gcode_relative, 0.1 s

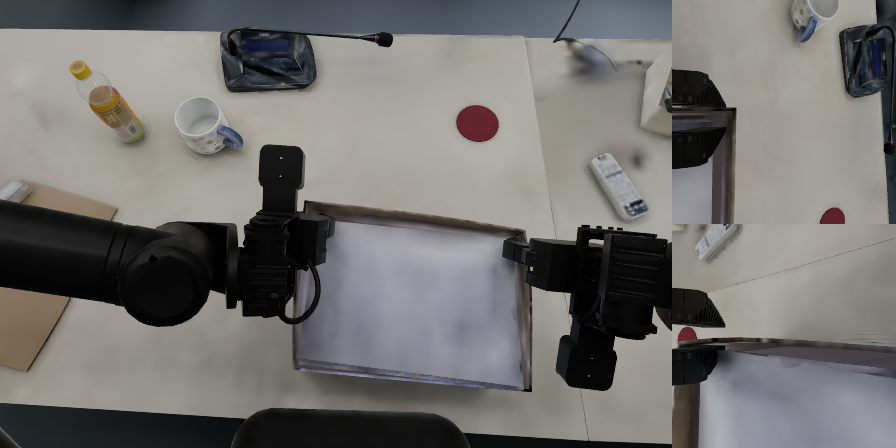R 343 -268 200, 42 -4 -91, 8 100 -1, 20. L 384 54 199, 46 -4 -89, -9 -100 0, 21. Camera 149 -10 848, 33 4 -94, 2 -100 -3

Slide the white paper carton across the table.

T1 G91 G1 X3.0 Y-0.5 Z0.4 A-0.3 B-0.2 C0.1 S19.7
T2 G91 G1 X2.5 Y-0.6 Z-0.1 A-0.2 B0.0 C0.1 S19.9
